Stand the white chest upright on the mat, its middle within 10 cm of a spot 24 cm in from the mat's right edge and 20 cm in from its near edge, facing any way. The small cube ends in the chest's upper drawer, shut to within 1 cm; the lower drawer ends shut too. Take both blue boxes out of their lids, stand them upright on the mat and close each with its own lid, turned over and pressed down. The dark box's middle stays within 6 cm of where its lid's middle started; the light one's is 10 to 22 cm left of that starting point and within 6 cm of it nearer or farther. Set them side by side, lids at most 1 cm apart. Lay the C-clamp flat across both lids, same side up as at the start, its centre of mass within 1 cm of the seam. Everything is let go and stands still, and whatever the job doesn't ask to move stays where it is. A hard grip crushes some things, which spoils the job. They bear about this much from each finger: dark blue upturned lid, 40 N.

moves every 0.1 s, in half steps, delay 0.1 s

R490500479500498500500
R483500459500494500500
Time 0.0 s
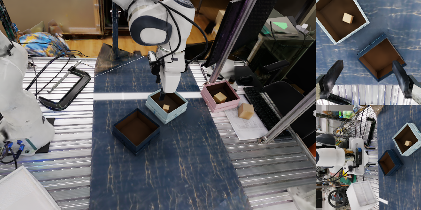C548 R523633386497600502516503401082e414528365

R470500432500490500500
R460496412499488497500
R451492403499486497500
R456488425498490495500
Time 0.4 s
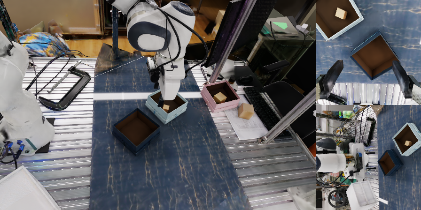C548 R521634377495600502519503402082e413528364

R454486429498488495500
R453488426498486495500
R451490416498484495500
R459492431498488495500
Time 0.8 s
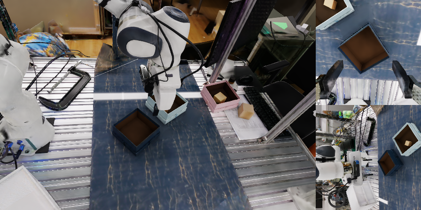C548 R516634366495600502524503403082e407528361

R458492429499488493500
R457492426499488493500
R453492417499486493500
R460492434498488495500
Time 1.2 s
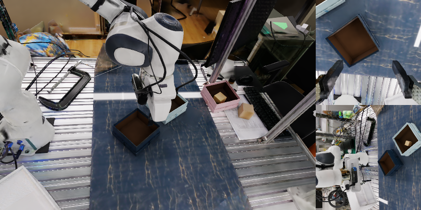C548 R511634355496600502528503404082e402527360

R459492431498488495500
R458492429498486495500
R454492420498486495500
R460492434498488495500
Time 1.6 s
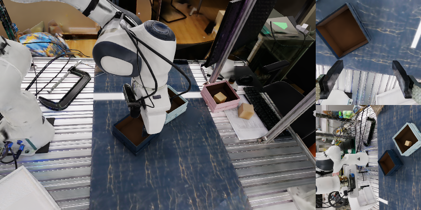C548 R507634344496600501533503406082e398528358

R457492435499488493500
R454492433499486493500
R449492424499484493500
R457492439498488495500
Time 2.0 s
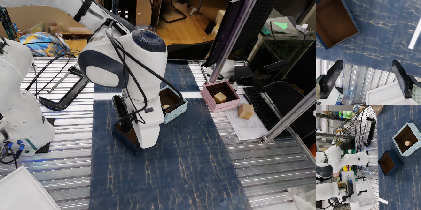C548 R501634333496600501537503407082e394528357

R454492440498488495500
R451492438498486495500
R444494430498484495500
R453492447498488495500
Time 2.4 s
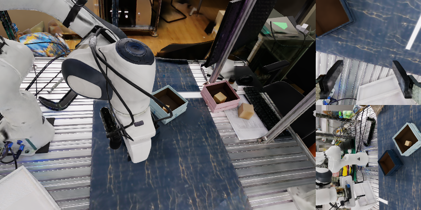C548 R496634323497600501542502409082e390528356

R449492446499488493500
R447492446498488495500
R439494435498486495500
R451494452498488495500
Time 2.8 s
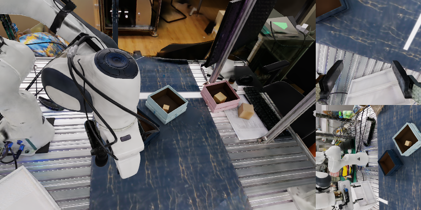C548 R489634313497600501546502411082e387529356

R446494452500488496500
R443494450498486495500
R434494441498484495500
R445494458500488496500
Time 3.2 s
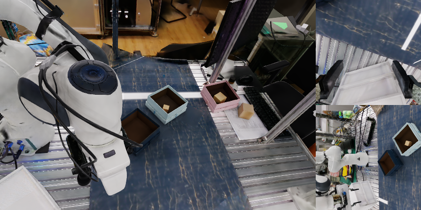C548 R482634304497600500550502414082e383530355

R442494459501488494500
R439494457500486496500
R429496450498486495500
R442494463500488496500
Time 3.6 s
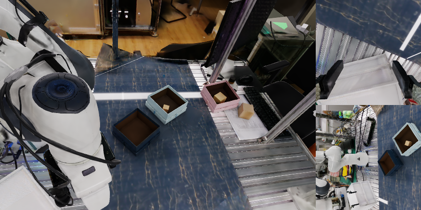C548 R474634295498600500554502416082e380531355

R439494466500488496500
R435494464499486497500
R424496456499486497500
R438494468499488497500
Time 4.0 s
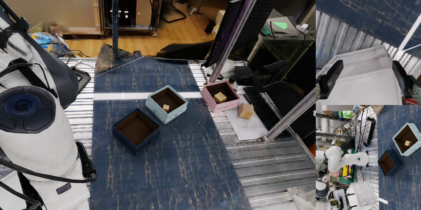C548 R466635287498600500558501419082e376532356

R433494468500488496500
R432494467500486496500
R424494460499486497500
R436494471499488497500
